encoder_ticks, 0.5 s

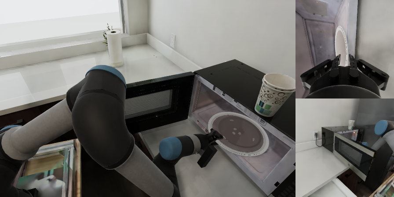R joints -193 -33 95 -219 -69 81, 821 41 84, 91 16 -37, -37 -7 -93, 30. Camera 386 -333 705, 22 75 -62, 96 -29 0
-148,1675,3129,-440,1267,2966,30

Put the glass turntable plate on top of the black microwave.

-147,1689,3119,-441,1270,2969,0
